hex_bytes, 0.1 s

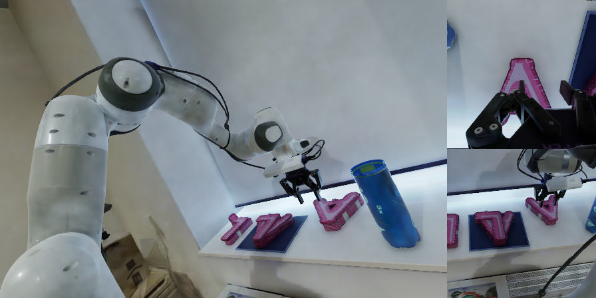R 178 308 713, 0 100 0, -76 0 65, 59. Camera 421, -1 2 100, 89 45 0

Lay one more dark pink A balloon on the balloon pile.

8127977ED8087F18003E5
